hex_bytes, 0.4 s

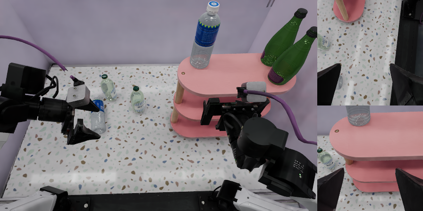R 187 447 305, -4 10 99, 100 1 4, 86. L -172 497 266, 84 51 18, 21 -1 -98, 86. Camera 838, 1 84 55, 100 -2 0

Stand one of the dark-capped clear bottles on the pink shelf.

55525D7C9B2E7F084F00080080080080080080000C
